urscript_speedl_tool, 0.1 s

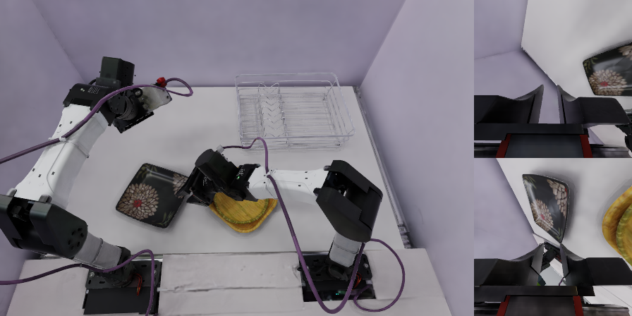R -140 746 323, -67 69 27, 66 72 -23, 38. L -308 594 491, -11 80 59, 51 56 -65, 31. Camera 852, 2 85 52, 100 -2 0

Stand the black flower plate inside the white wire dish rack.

speedl(in_tool([-0.004, 0.001, 0.003, 0.00, 0.00, 0.00]), a=5) # right
rq_move(144) # right
speedl(in_tool([0.000, 0.000, 0.000, 0.00, 0.00, 0.00]), a=5) # left
rq_move(165) # left
